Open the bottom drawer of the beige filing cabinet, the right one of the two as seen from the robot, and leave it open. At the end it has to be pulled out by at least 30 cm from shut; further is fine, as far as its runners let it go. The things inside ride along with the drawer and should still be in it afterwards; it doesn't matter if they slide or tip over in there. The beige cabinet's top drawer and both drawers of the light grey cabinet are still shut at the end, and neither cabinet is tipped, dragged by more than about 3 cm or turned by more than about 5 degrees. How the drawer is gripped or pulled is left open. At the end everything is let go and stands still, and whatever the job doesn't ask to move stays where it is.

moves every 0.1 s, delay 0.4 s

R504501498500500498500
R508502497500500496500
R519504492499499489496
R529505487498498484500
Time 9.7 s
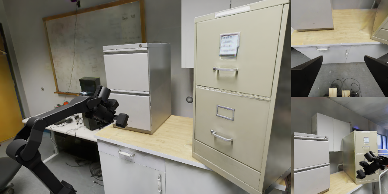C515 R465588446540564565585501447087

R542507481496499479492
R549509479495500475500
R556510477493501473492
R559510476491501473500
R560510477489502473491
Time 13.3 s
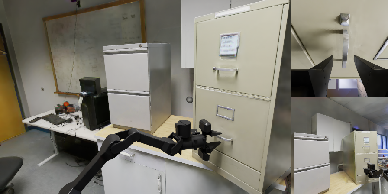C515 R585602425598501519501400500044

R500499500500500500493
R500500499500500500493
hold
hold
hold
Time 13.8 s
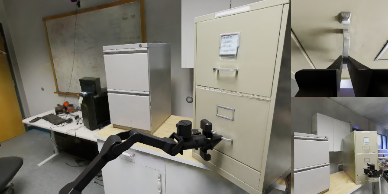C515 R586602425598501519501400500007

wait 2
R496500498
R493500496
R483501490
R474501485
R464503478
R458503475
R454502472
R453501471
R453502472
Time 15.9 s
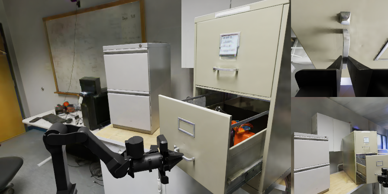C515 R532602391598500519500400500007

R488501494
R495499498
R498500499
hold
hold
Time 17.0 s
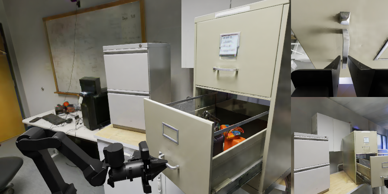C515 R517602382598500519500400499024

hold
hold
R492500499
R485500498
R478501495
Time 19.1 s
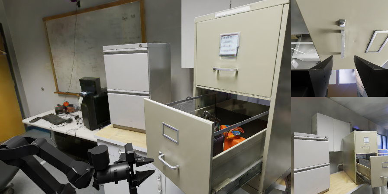C515 R505602379598500519500400498043

hold
hold
hold
hold
hold
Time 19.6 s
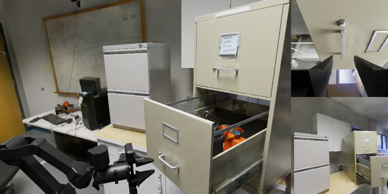C515 R505602379598500519500400498043

done
